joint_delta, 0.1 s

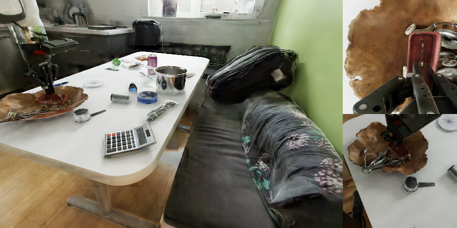R joints 24 16 3 -144 -3 162 -98, 411 214 79, 1 0 -100, -80 -60 -1, 12. Camera 262 -508 333, 67 55 -50, 66 -75 4

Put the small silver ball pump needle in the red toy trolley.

R494392512476528409484501
